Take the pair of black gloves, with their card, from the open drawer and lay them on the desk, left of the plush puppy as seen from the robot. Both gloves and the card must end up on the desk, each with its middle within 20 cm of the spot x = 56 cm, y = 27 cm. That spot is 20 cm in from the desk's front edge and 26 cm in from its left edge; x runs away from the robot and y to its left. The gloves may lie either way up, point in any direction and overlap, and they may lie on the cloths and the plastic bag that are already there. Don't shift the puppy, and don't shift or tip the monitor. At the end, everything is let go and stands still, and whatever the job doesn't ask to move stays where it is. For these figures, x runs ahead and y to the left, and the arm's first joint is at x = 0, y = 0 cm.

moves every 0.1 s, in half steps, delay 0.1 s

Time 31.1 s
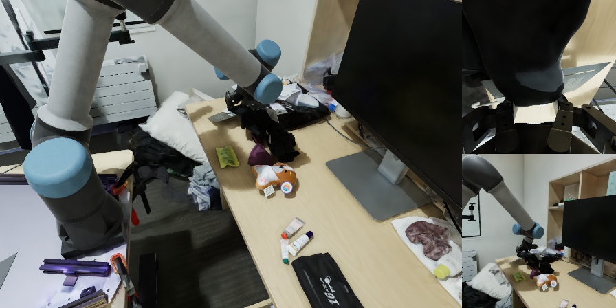C543 R503649477469588535411485458045

R490520509
R493512504
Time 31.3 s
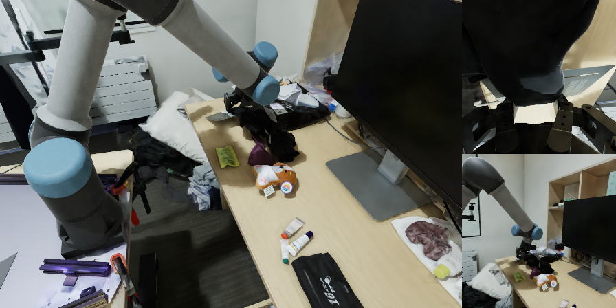C543 R503651477469589534411485458045

R496508501
R497506500
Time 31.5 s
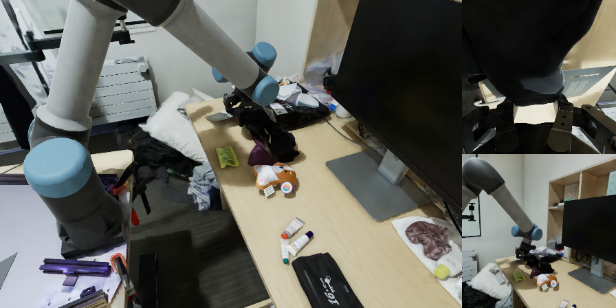C543 R502651478469589534410485458045

R499504499
R499504499
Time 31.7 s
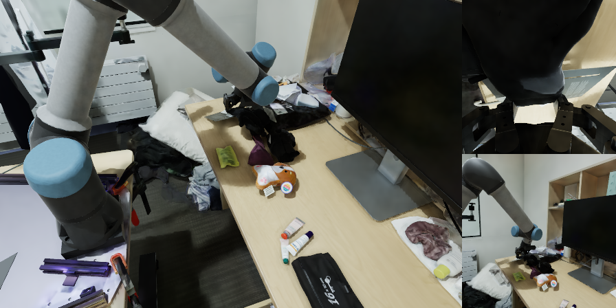C543 R502651478469589534410485458045

hold
hold
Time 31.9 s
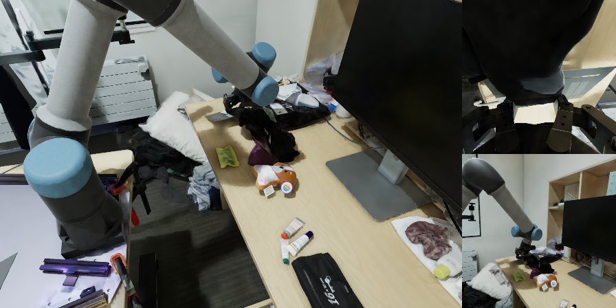C543 R502652478469589533410485458045

hold
hold
R499498499500500500535
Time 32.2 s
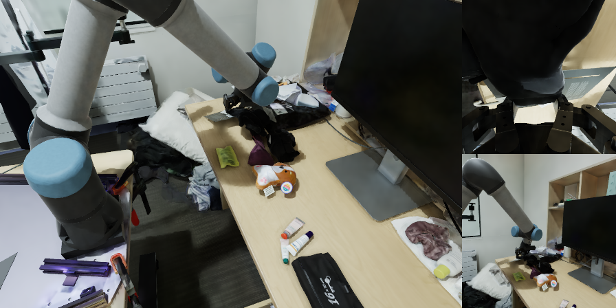C543 R502652478469589533410485458045

R499498499500500500535
R499498499500500500535
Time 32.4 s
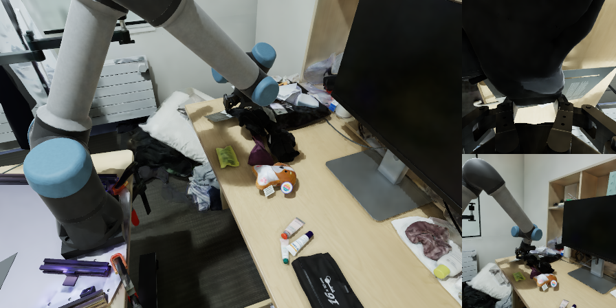C543 R502652478469589533410485458045

R500498497500500500535
R503486494500500500532
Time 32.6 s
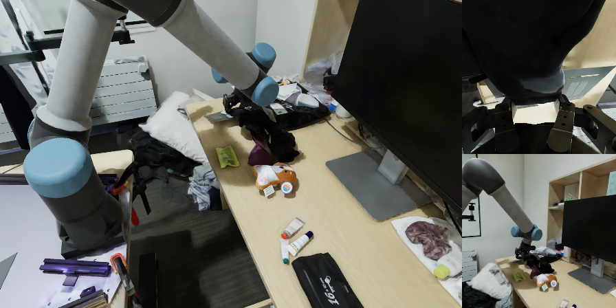C543 R502652478469589533411485458055

R509474492500500500517
R515446481
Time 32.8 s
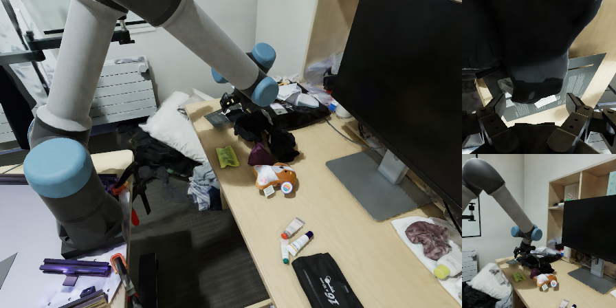C543 R502652477469589533411484458079

R524422473
R526392460495500494500
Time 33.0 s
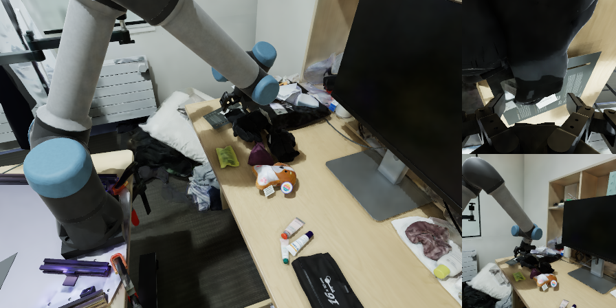C543 R502650476468589533411484458080

R525370450489500488500
R519350440480500481500
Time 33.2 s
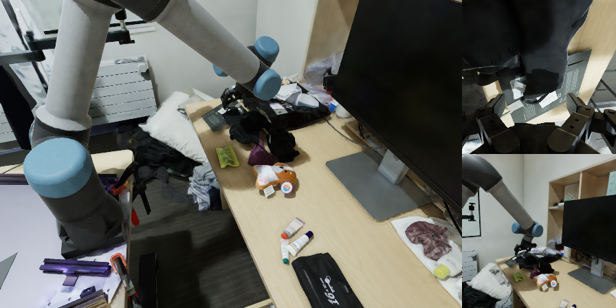C543 R503643474469590531411484458080

R512338433474500475500
R509344435473502473500
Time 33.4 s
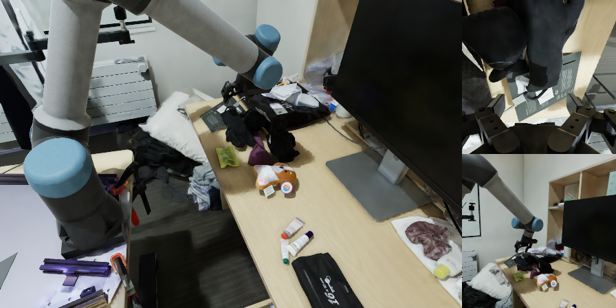C543 R504637471471591529410485459080

R505354439474502475500
R502380452480502478500
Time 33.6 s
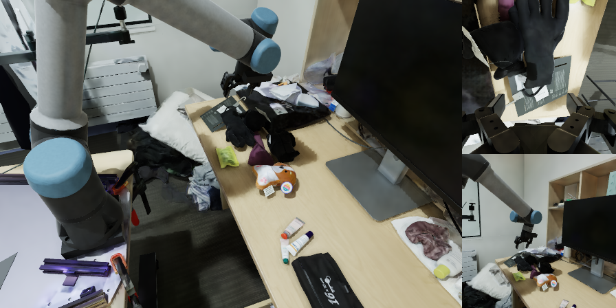C543 R504628466476594523409487460080

R502404463484500482500
R501434477491500487500
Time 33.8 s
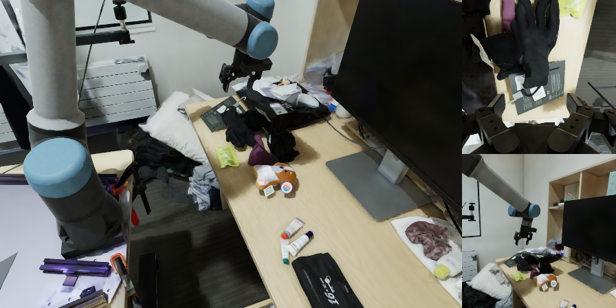C543 R504621463481596518409489461080

R502456487495500491500
R503472494
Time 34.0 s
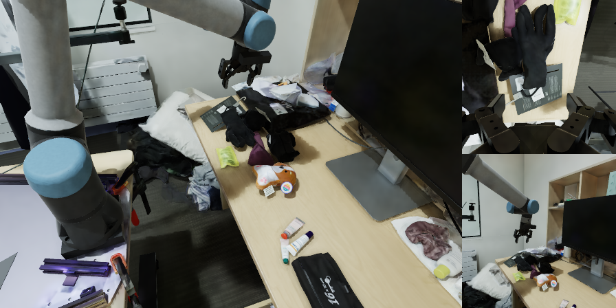C543 R504617461483597515408490461080

R503480500
R504486502
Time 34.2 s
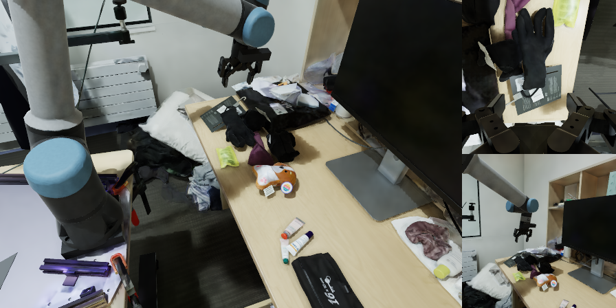C543 R504615460484598515408491461080

R504488504
R504490504
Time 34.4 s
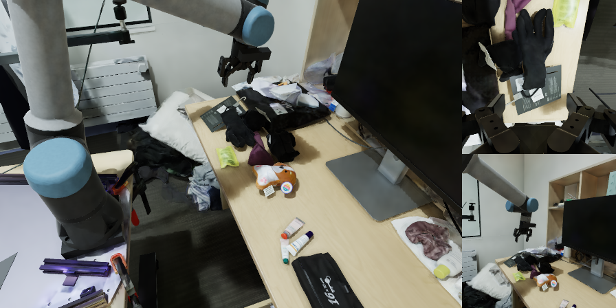C543 R504615460485598514408491461080

R503492503
R501496501
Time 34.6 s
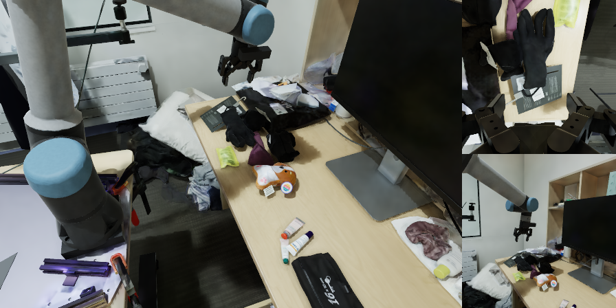C543 R505614461485598515408492461080

hold
hold
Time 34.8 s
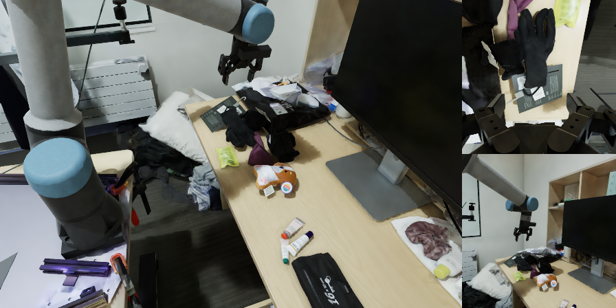C543 R505614461485598515408492461080

hold
hold
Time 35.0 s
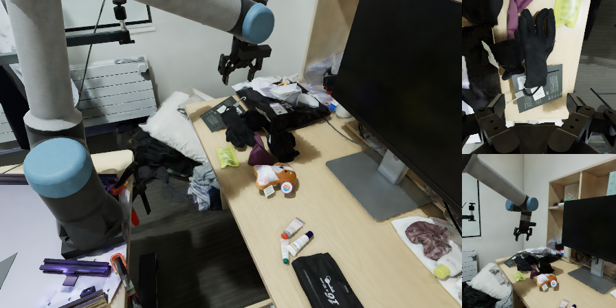C543 R505614461485598515408492461080

hold
hold
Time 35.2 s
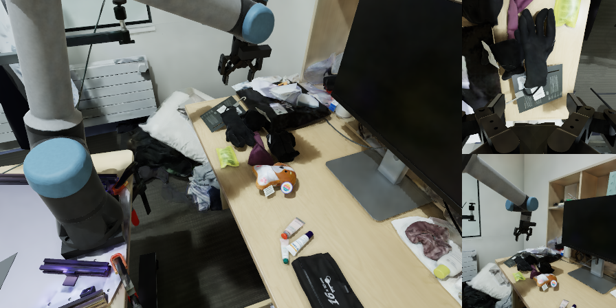C543 R505614461485598515408492461080

hold
hold
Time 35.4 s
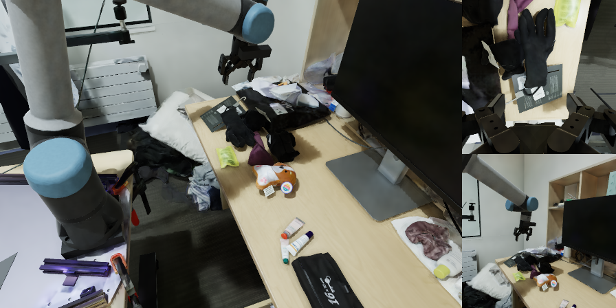C543 R505614461485598515408492461080

hold
hold
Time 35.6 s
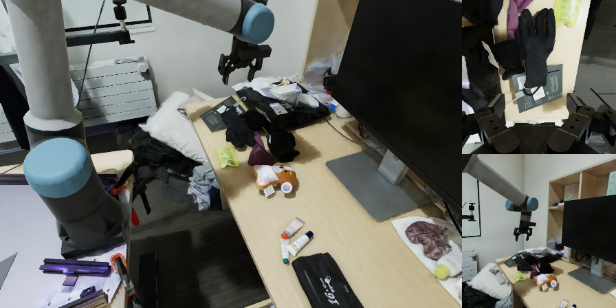C543 R505614461486598515408492461080

hold
hold
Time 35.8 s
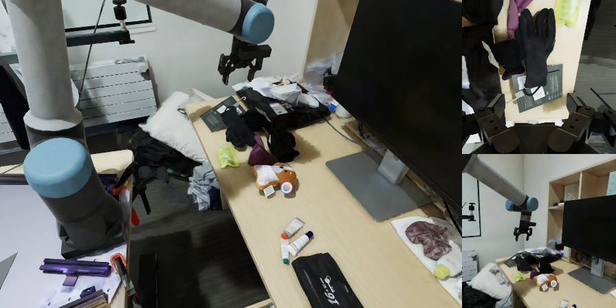C543 R505614461486598515408492461080

hold
hold
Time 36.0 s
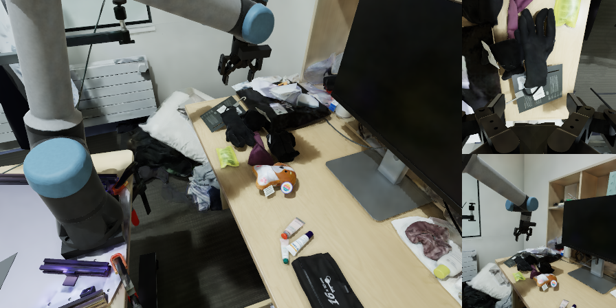C543 R505614461485598515408492461080

done
